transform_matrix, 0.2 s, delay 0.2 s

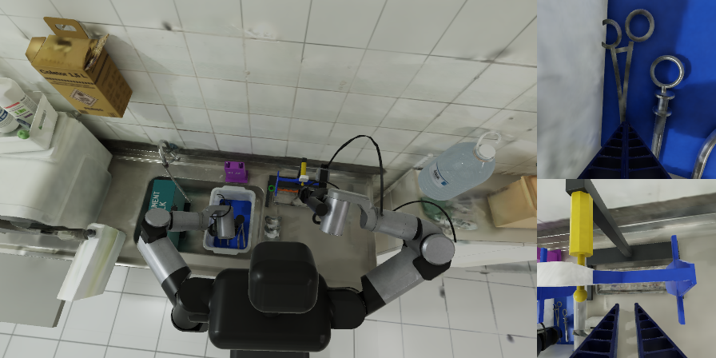R 380 -144 364, 53 12 -84, -9 -98 -19, 19. L 276 235 27, 5 22 -98, 8 -97 -21, 3. Camera 53 12 1326, 37 0 -93, 2 -100 1
right matrix: 0.841 -0.095 0.533 0.380 -0.183 -0.976 0.115 -0.144 0.509 -0.194 -0.838 0.364; gripper: 0.019
left matrix: 0.996 0.079 0.047 0.276 0.067 -0.974 0.216 0.235 0.063 -0.212 -0.975 0.027; gripper: 0.003

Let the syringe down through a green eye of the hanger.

right matrix: 0.840 -0.095 0.534 0.380 -0.183 -0.976 0.116 -0.144 0.510 -0.195 -0.838 0.364; gripper: 0.018
left matrix: 0.995 0.038 0.092 0.281 0.026 -0.992 0.126 0.221 0.096 -0.123 -0.988 0.042; gripper: 0.016
